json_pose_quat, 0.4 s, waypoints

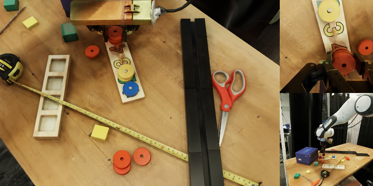R 689 -33 66, -1 0 -100, -62 78 1, 36. Camera 406 -336 568, 35 29 -89, 61 -79 -2
{"arm": {"position": [0.689, -0.033, 0.066], "rotation": [0.006, 0.331, -0.944, -0.001], "gripper": 0.036}}

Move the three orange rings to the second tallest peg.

{"arm": {"position": [0.690, -0.033, 0.063], "rotation": [0.003, 0.330, -0.944, 0.000], "gripper": 0.000}}
